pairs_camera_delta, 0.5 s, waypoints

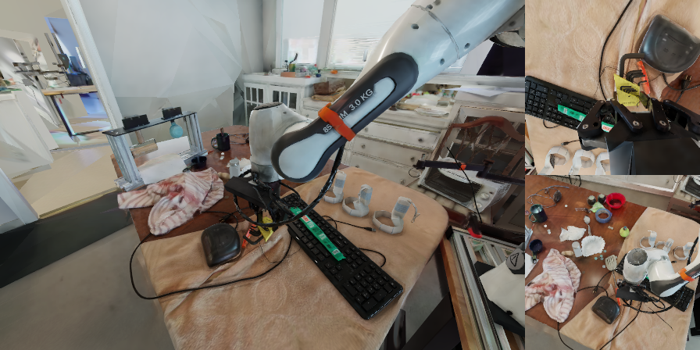R 15 147 604, 2 88 48, -78 -29 56, 51. Camera 522, -1 -86 -51

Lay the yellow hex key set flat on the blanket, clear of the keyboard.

position x=+10 y=-20 z=-4 rotation rx=+2.2 ry=+0.9 rz=+0.8 grip=-39
